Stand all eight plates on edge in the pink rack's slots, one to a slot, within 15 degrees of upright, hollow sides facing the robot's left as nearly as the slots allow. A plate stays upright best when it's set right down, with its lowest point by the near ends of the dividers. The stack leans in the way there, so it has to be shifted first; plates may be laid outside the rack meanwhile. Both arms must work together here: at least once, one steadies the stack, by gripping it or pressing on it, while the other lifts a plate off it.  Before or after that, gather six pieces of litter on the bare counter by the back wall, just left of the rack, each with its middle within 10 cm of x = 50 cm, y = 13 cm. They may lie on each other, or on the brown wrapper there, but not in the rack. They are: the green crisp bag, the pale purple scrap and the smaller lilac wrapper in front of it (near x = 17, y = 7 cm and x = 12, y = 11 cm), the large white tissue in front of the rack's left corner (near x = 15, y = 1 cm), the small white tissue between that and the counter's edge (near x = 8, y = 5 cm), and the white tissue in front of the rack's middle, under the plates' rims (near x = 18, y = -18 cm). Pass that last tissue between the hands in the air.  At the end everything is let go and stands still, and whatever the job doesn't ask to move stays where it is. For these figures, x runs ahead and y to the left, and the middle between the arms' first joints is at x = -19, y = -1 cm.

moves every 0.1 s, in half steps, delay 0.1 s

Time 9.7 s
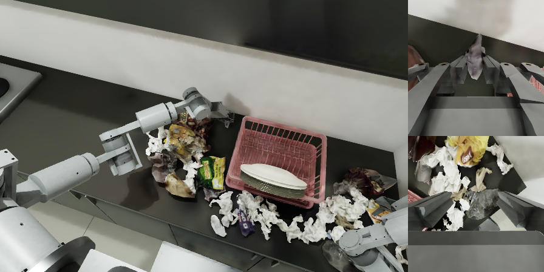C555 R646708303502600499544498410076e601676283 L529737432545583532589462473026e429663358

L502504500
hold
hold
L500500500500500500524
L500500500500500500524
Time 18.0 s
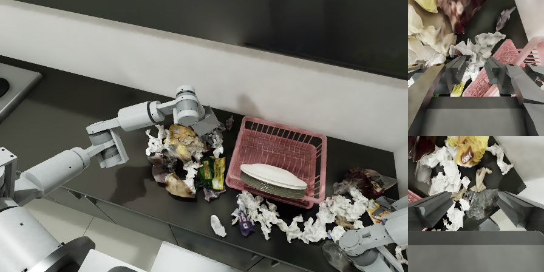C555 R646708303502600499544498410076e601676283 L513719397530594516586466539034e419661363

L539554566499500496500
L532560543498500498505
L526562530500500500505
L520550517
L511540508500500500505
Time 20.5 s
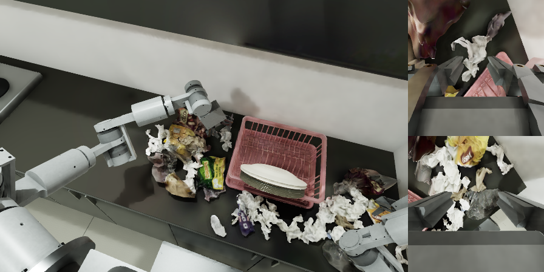C555 R646708303502600499544498410076e601676283 L520728409533593515585464539046e425658363

L462468401494502511500
L458476385494504513500
L457480377494502515500
L458480375494502515500
L458478373494502515500e525528469
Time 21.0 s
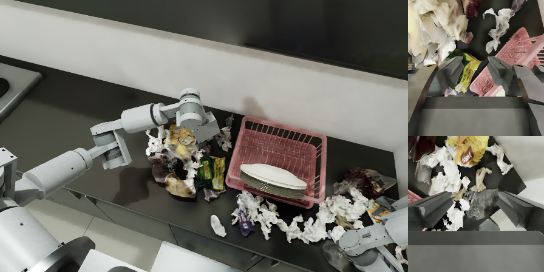C555 R646708303502600499544498410076e601676283 L509719381521597510589477540046e422662361

L466484374492502515500e536530461
L476488373492504513500
L496496372494504511500
L513506371496502512500
L527512371497502510507
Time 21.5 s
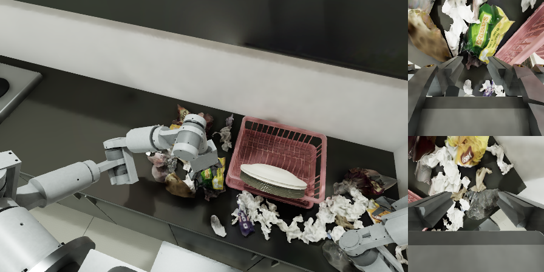C555 R646708303502600499544498410076e601676283 L503716347509600503591491540046e433668351

L537516372495504509507
L535514388495502507508
L528512403497502506505
L520510432e532482489
L513506455500502502500e521474509
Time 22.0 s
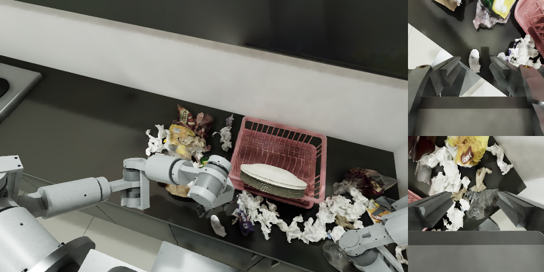C555 R646708303502600499544498410076e601676283 L511720316501600499592499538054e448670336

L505502481
L503500496
hold
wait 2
L500520500
L502540500498498502500
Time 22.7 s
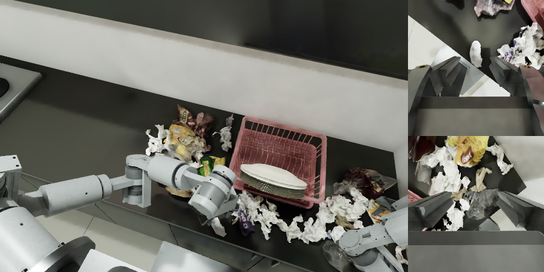C555 R646708303502600499544498410076e601676283 L512721312501600499593500538054e450667337

L500558498
L500568498e480508513
L500560500e483500518
L500548502
L500540500
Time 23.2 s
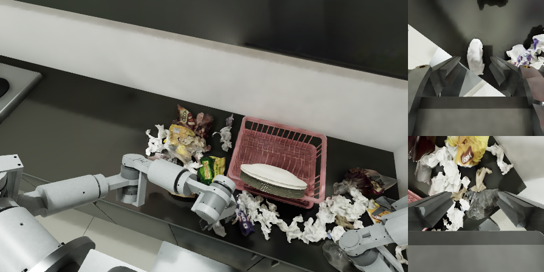C555 R646708303502600499544498410076e601676283 L513736312500600498592501539054e446670338

L498534500
L498524500e494494511
L500514500e497488518
L500506502
hold
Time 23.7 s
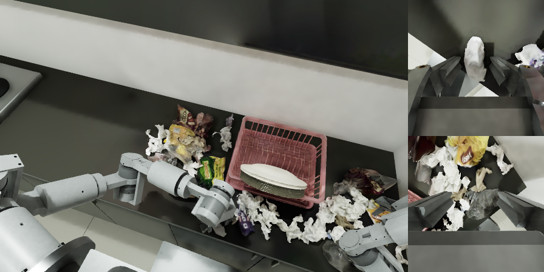C555 R646708303502600499544498410076e601676283 L513743312500600498592501539054e444670339

L500500500500500500495
L500500500500500500495
L500500500500500500495
L500500500500500500494
L500500500500500500495
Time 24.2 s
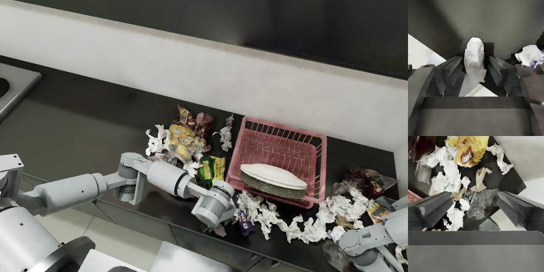C555 R646708303502600499544498410076e601676283 L513743312500600498592501539048e444670339

L500500500500500500494
L500500500500500500494
L500500500500500500495
L500500500500500500494
L500500500500500500494
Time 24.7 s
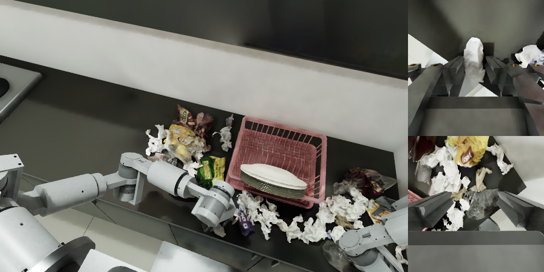C555 R646708303502600499544498410076e601676283 L513743312500600498592501539037e444670339

L500500500500500500495
L500500500500500500494
L500500500500500500494
L500500500500500500495
L500500500500500500495
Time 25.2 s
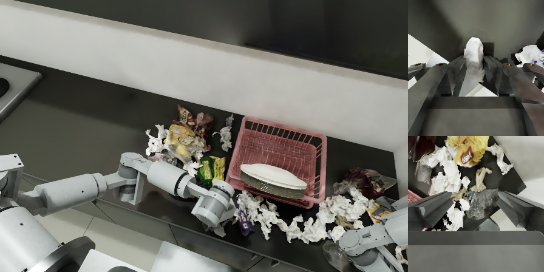C555 R646708303502600499544498410076e601676283 L513743312500600498592501539031e444670339

L500500500500500500507
hold
hold
hold
L497476506
L495454509
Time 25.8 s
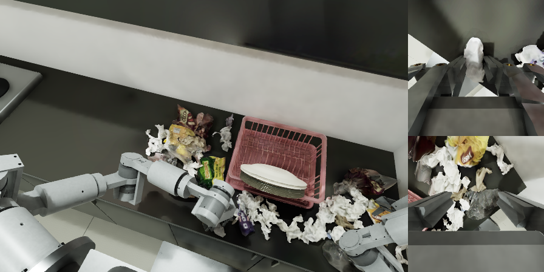C555 R646708303502600499544498410076e601676283 L512742312499600498592501539031e444670340

L491438519502502500500
L486428526
L466438554506508499500
L448450577510516497500e457470562
L435456598514520498500e440470568
